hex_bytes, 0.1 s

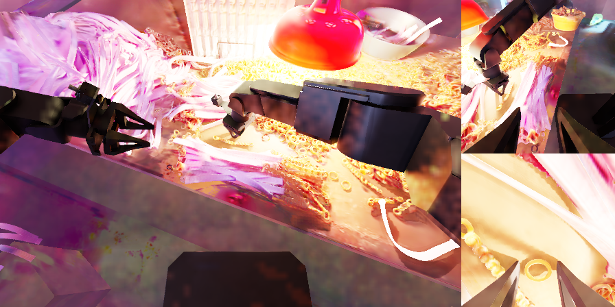R 23 565 417, -7 100 5, 60 1 80, 41. L -177 352 251, 94 34 1, 0 1 -100, 41. Base. Camera 578, 0 86 50, 100 0 0

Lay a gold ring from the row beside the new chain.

79C8567B57DF79985E938800800800800800800952800800800
